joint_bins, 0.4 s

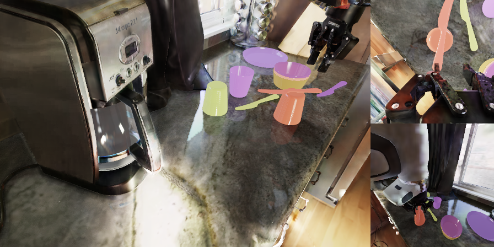R joints -21 -20 -4 -146 10 129 96, 403 -152 157, 9 13 -99, 79 -61 -1, 45. Camera 256 542 424, 52 -60 -60, -75 -67 1

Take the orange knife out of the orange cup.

125 117 126 120 133 128 134 132
